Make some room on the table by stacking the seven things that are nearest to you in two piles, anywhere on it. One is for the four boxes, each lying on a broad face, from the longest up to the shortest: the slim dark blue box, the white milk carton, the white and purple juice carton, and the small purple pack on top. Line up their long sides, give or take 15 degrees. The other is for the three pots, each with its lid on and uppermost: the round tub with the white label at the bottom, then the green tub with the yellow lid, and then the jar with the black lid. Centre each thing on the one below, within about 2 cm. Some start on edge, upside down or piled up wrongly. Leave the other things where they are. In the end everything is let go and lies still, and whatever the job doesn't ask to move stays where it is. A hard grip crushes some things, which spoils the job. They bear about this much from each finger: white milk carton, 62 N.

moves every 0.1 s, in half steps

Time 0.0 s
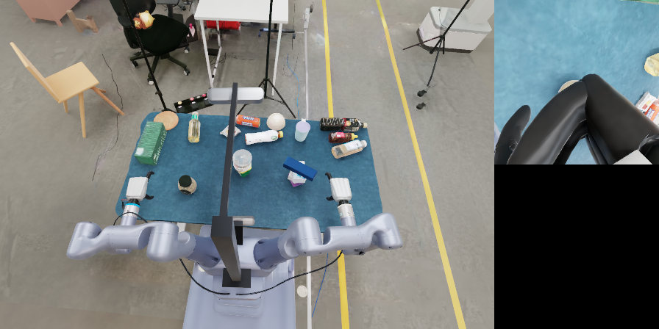C560 R588774373459582541494453588100e603700298 L382773377529585545506452587100e366700301

R474494514495498503500 L526504512497500495500
R447490526491496509500 L555506523493498491500
R449488527493494509500 L557504523493498491500
R451490527493496507500 L557502523494498489500
R445490532491496509500 L563502526494498489500
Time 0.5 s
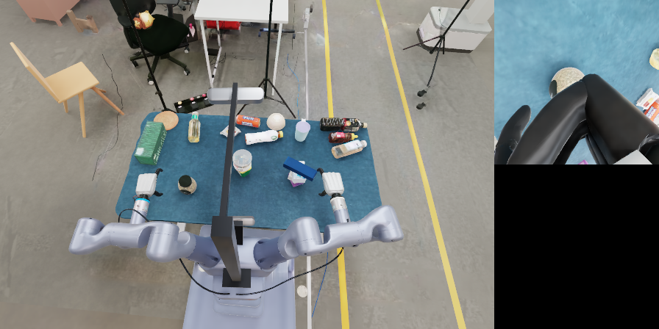C560 R577772379454582534494459591100e602696303 L393774382533585541502456590100e366701305

R434488534492494511500 L571502527494500487500
R438488535491494509500 L571500527492498487500
R436488537490494511500 L570500529492498489500
R438488537490494511500 L572496529492500487500
R436490535490494511500 L570496529492498487500
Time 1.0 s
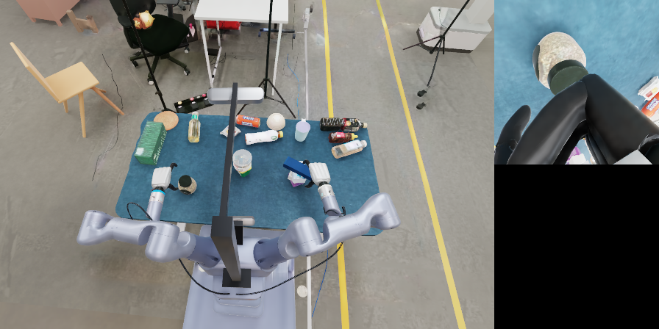C560 R563770387446580526494466594100e601692311 L408775388539585536497463593100e368704311

R436488537491494509500 L570494529492498487500
R436490535491494509500 L571494527494500487500
R436490535490494511500 L570494529494500489500
R436490537490494511500 L570494529492498487500
R436490537491492509500 L570490529492498487500
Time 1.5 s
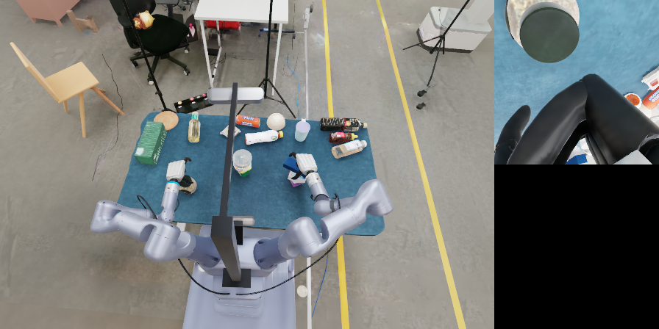C560 R546768397438577515492474596100e596689322 L426774396547583529491471595100e373709323

R436492535491492509500 L568492529492498489500
R438492537490494511500 L570492531494498487500
R440494537490494511500 L570492529494498487500
R438496537490494511500 L568494529492498489500
R436498537488494510500 L568492531492498489500
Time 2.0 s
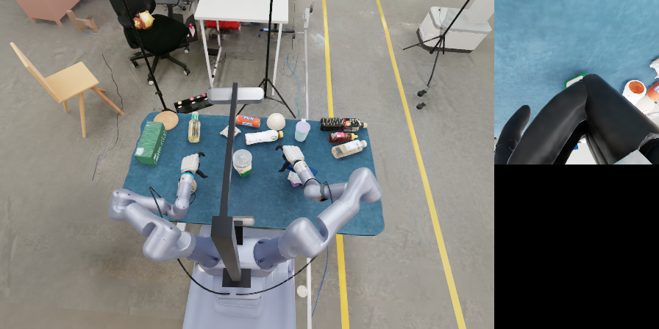C560 R531767407430572505489483598100e589687332 L444773403555580524487480597100e382713335

R436500535488494510500 L566492530494498487500
R438504535490494511500 L566496530492496487500
R438508535488492510500 L566502528490496488500
R438510535488492510500 L566500528492498489500
R438516533488494510500 L565506528492498487500
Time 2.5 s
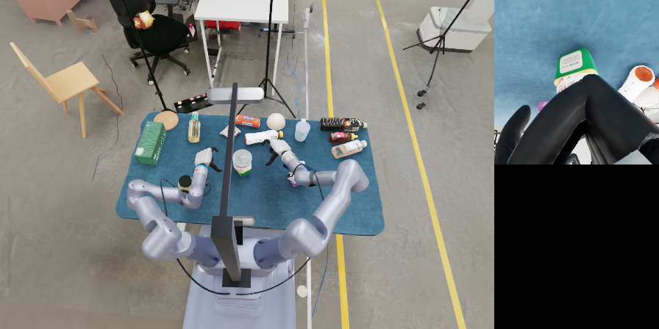C560 R515769416424565493485492598100e582688341 L460773411563575519482490598100e393716345

R443524526488494510500 L559510525492498487500
R451524519491494509500 L550512520492498489500
R463518517493496507500 L538508516493498493500
R472518512495496505500 L531510511495498495500
R479518507497498504500 L523512508
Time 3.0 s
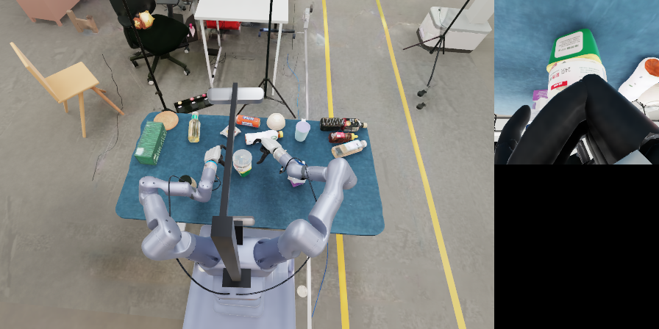C560 R505774420420559486481498598100e576695347 L470776415568572516480497598100e401718349

R481518503497498504500 L517514505499500496500
R485514504 L514510504499498496500
R489510504498498502500 L512508504
R490510502 L512508504496500497500
R488510502498500502500 L512508504
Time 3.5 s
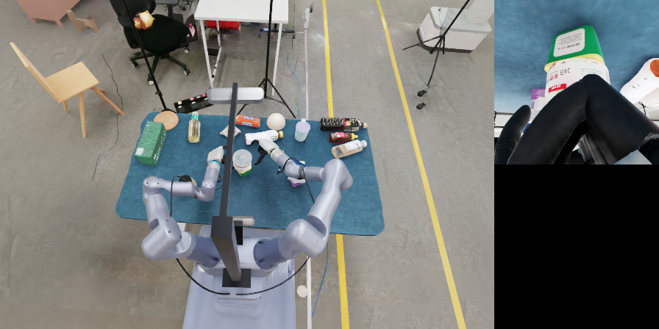C560 R502777421419557484480499598100e574698348 L474779416570570515480499598100e404720349

R488510502 L512506504498500498500
R493508503498498502500 L510506503
R496504501 L506502503
L502500500
hold
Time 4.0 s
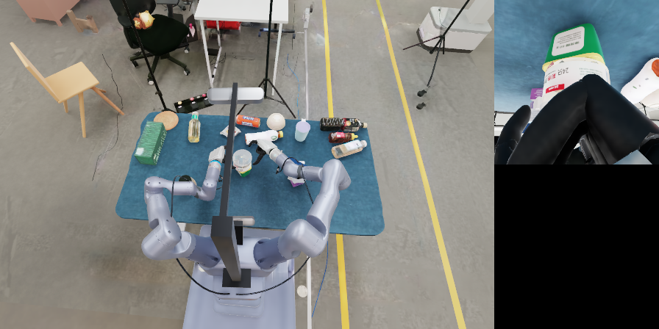C560 R501778421419556483479500598100e573700348 L475779416570570515480500598100e405720350

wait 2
R492516499 L510512502
R486528500 L516522502
R486530498 L516524502
R492524501 L512520504
R494518501 L510516503
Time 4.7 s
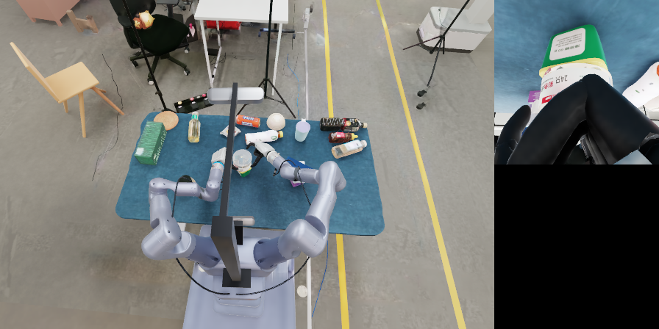C560 R498784421419556483479500598100e571705349 L478784417570570515480500598100e409723350

R494516501 L508514501
R494514501 L508514501
R494514499 L506514501
R496514499 L506514501
R496512499 L506512501
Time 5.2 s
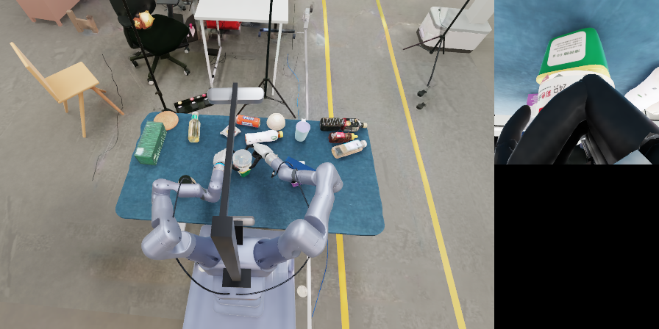C560 R496788421419556483479500598100e570708349 L480787417570570515479500598100e411725349

R498506500500502500464 L504506501500500500462
R500502500500502500464 L502502500500500500462
R500500500500500500486 L500500500500500500485
R500500500500500500488 L498500500500500500486
R500500500500500500488 L498500502500500500487
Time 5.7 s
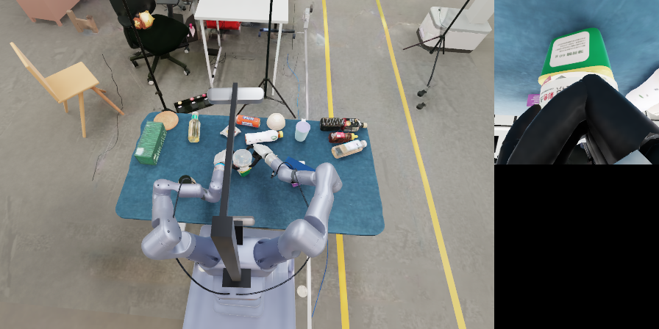C560 R496788421419556483480500598080e569708350 L480788417571569515480500598080e411725349

R500500500500500500488 L500500500500500500487
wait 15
R500488500 L498488500
R500476498 L498476500
R497462495 L494462497
R491454491502504500490 L491454495502504500490
R493470495 L492470499
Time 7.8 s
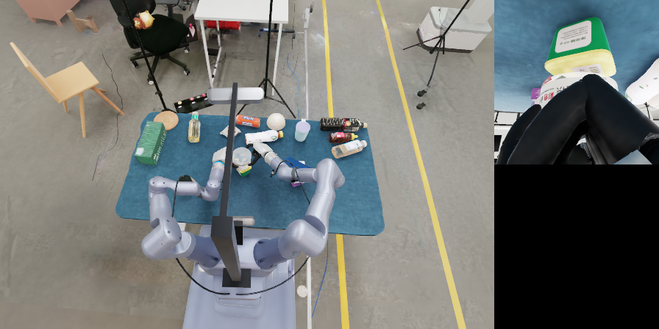C560 R495781419418556484481500598079e569702351 L479781416571569514481500598080e408722350

R496490499 L498490502
hold
hold
hold
R483486479500506500490 L482486483500506500490
R466476458500512500490 L465476466500512500490
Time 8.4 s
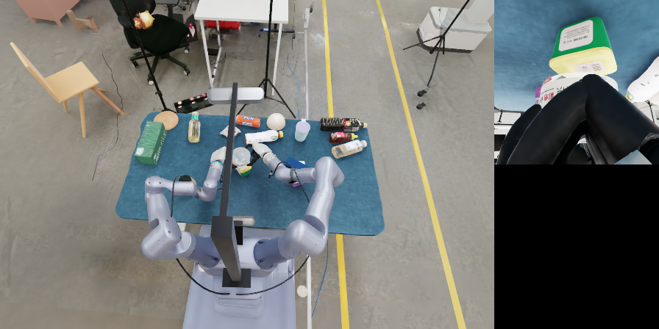C560 R493779417418556487485500599079e567700352 L477779414571569511484500599079e404720349

R456484447500512500490 L456484457500514500490
R454498444500512500490 L455498453500514500490
R452512444500512500490 L453514450500512500490
R454520444500512500490 L455520451500512500490
R457528447498510500490 L459530453498512502490
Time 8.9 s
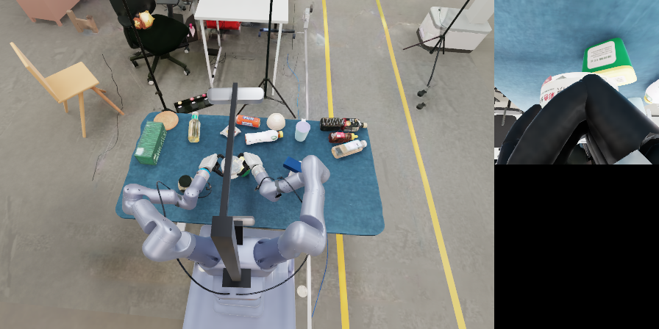C560 R482781403417556497496500600079e555704356 L465780402572569503496500600079e388717339

R459534449500510500490 L460534456500510502490
R461542454500510500490 L462542460500510500490
R464550458498510500490 L465550462498510500490
R473556468500508500490 L472558471500508500490
R479554477500506500490 L481558481500508500490
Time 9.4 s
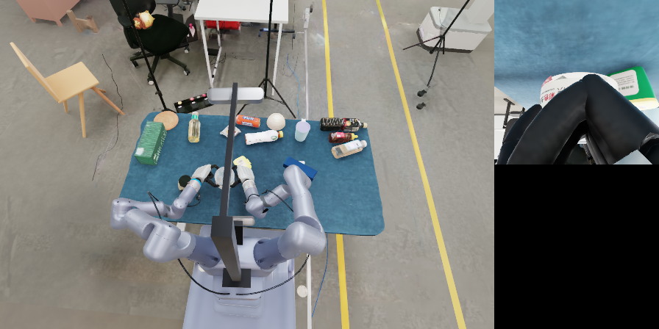C560 R473792393417556504505500600078e543719354 L457792394572569498504500600079e380720328

R488540484 L490542486
R493532493 L493534493
R494532497 L496534497
R497532495 L499534496
R496524497 L499526496
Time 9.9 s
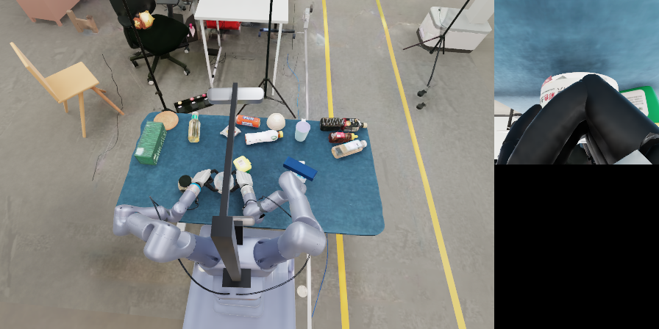C560 R472801391418557505506500600078e539726351 L455800392572569496505500600079e381726324

R496518497 L498520498
R498516498 L500516498
R498514500 L500516498
R498514500 L500516500
R498516500 L500516500
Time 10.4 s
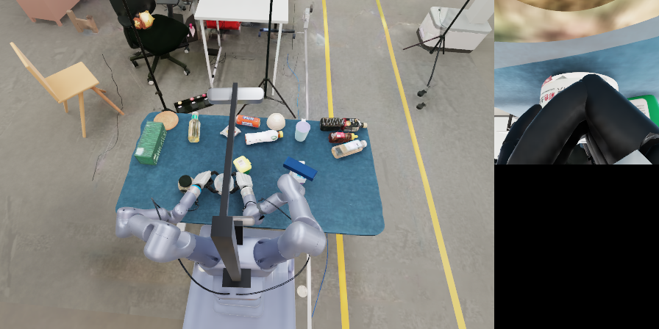C560 R472805391418556505506500600078e539728350 L455804392572569496505500600079e382728323

R498512500e486502498 L500514498
R498506498e488498502 L500508498
hold
hold
hold
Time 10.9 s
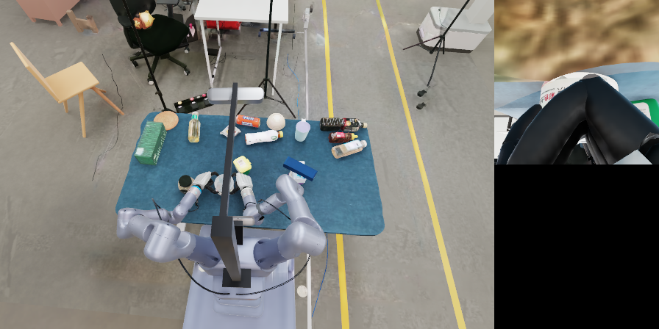C560 R472806391418556505506500600078e537728350 L455806392572569496505500600079e382729323

R502500500500500502526 L496500501500500500524
R506500501500500502526 L492500501500500500524
R510488500500500500513 L488488500500500502513
R514478498 L486478502500500502505
R518462501 L484460502
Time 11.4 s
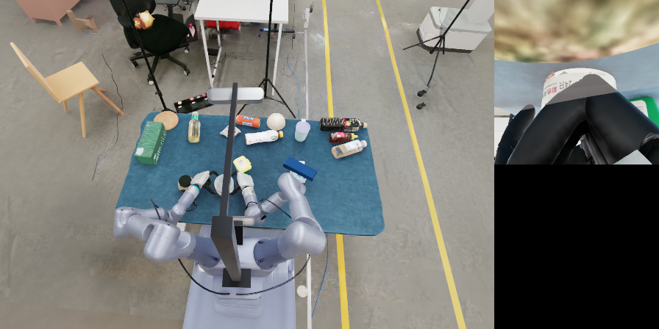C560 R474803391417556504505500600093e540726351 L453803392572570496505500600093e380726323

R520452501 L482450501
R525446506502502498500 L489446506504502503500
R529444506 L499446508503506505500
R540448514505500495500 L512454514507510509500
R551454522507500491500 L519464519510514514500
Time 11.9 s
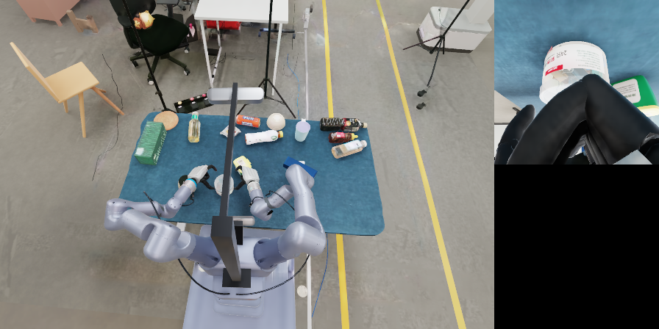C560 R481789393419558506505497600093e546716355 L452791394568574495511497599093e377715327

R540472516505502493500 L518478513507512509500
R545478513507502491500 L516488513506510511500
R559476511508502489500 L522490515508514515500
R570470519510502487500 L528486518508516515500
R543482511507500491500 L514492512505510509500
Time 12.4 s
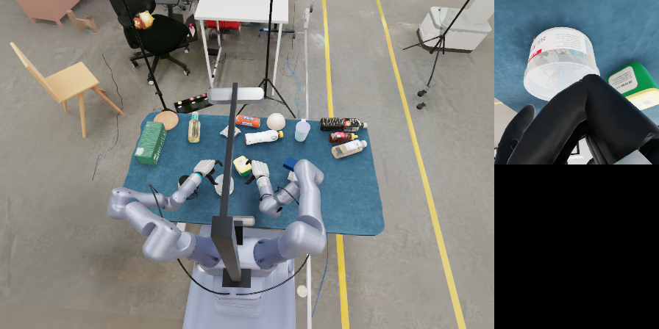C560 R494782397424564511506489599093e553709356 L458787398558581492523492597093e381711335

R545484507507502491500 L514494512505508509500
R560480505508502489500 L522492515508512513500
R573476511510502485500 L530486519510516516500
R545486507507500491500 L516494513504510511500
R546486503507502491500 L516494513506510511500
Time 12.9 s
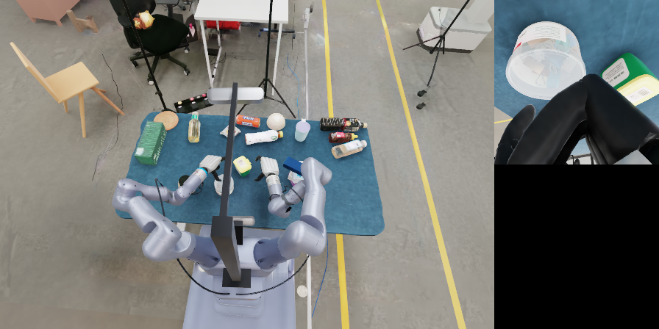C560 R506778398430570516505482598093e559704355 L463785401549587492534489594093e386707342

R561482501510502487500 L520492515508512513500
R574480503510502485500 L528488518510514516500
R548490501505500491500 L514494512504510511500
R549490499507502491500e530496486 L516494513505510509500
R561486495510500489500 L520494517508512513500
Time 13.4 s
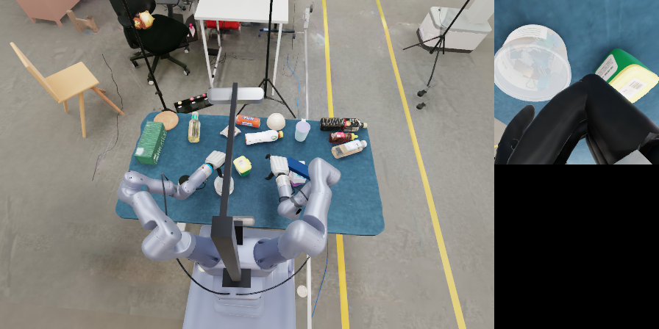C560 R520774399437574522502473596093e566701352 L469783405538592493545488589093e392703347

R578484496510502485500 L530490519510516516500
R549490497505502491500 L517494511504510511500
R548494493505502493500 L515496510504508511500
R560492489508500489500 L520498515508512513500
R579492488510502487500 L530492519510516516500
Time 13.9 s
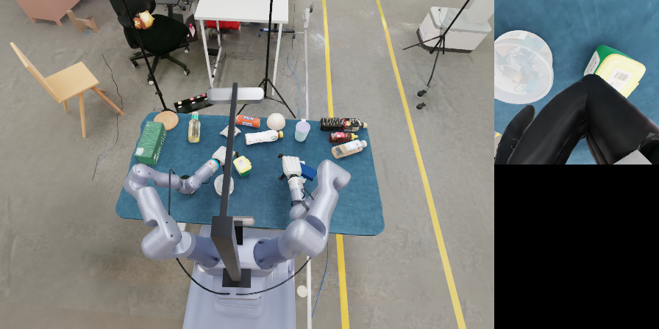C560 R535771397444578528500466594093e573699349 L475781409527596496556488582093e399699352

R548494493505502493500 L517498511504510511500
R550498489505504493500 L517498511505510509500
R561496485507502491500 L516500515508512513500
R580498482508502489500 L526498516510516516500
R550496489505500493500e532498475 L517502509504510511500
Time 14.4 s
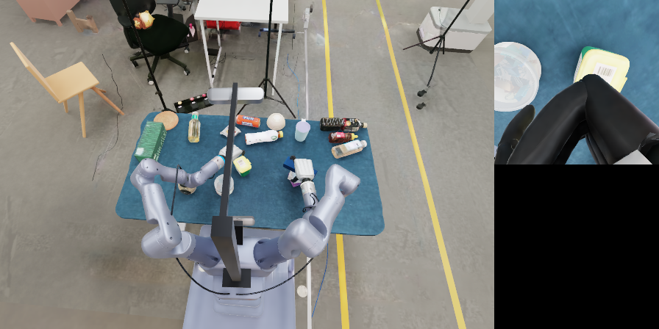C560 R549770394450580533498461592093e580699344 L480780412516599500566489575093e406696356

R549500483503502492500e533500471 L513504508504510511500
R558500476505502493500 L516508513508514513500
R577504473505502491500 L522508513510516516500
R549502485505502495500 L513506508504508511500
R547504481503502494500 L513510508504508511500
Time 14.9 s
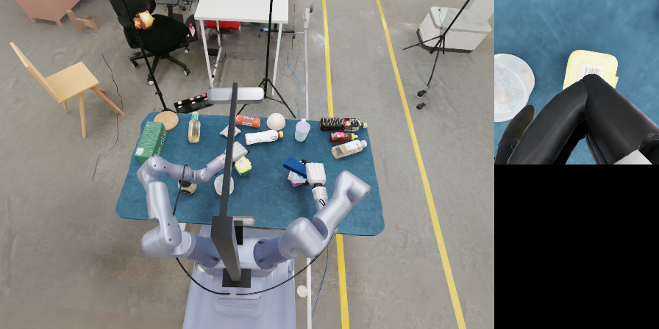C560 R562770389454581537497457590093e587700337 L484782415506600505574492567093e412695358

R555504472505500495500 L514516512508514513500
R572508466503502492500e538504451 L519520511510516516500
R546504479e530498460 L509514507504510511500
R546506477503502496500 L504504503
R551508471505500497500
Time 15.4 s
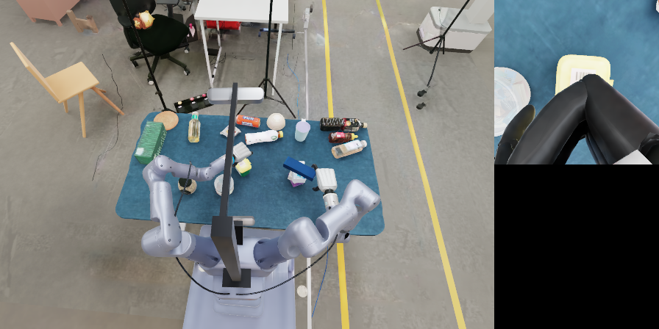C560 R574771382456581539496454589093e593701328 L487785417499600509580496560093e416696359

R557512468503502494500
R542508474
R534508479e517502468
R527506482501500496500e515502468
R525504484
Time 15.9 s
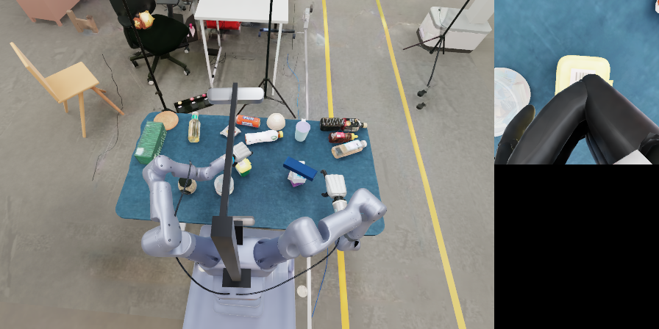C560 R583773376458581540495453588093e597702321 L487785417499600509580496560093e416696359

R520504487
R518504491
R516504490
R514504490
R514504490
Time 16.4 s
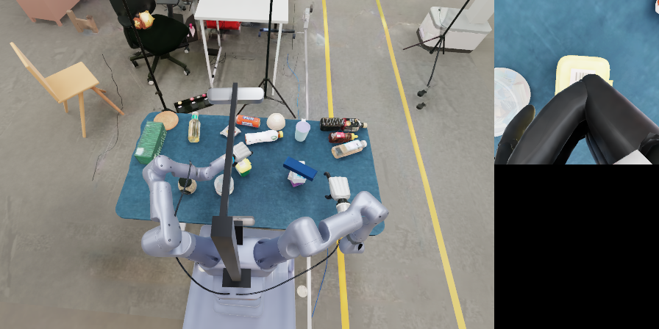C560 R587774374459582540495453588093e598703319 L487784417499600509580496560093e416696359

R513502492502500498500e510502477
R509502495e507500481
R507502497
hold
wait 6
L507530507507510509500
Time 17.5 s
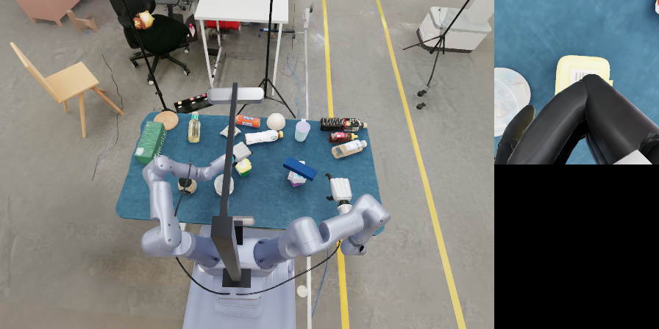C560 R588774373459581541494453588093e599703316 L487785418498599510580496559093e416697359

L514558514513522520500
L512548504508516515500
L502546502501504504500
L497552506
L496546499
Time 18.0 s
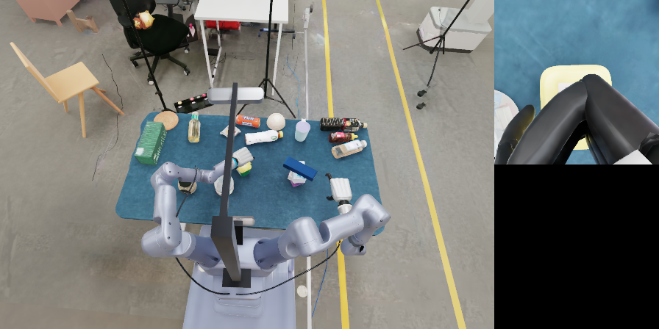C560 R588774373459581541494453588093e599703316 L488798419491598515585500552093e419708358

L498532500
L498528502
L498520498500500500460
L500506500500500500460
L502500500500500500460
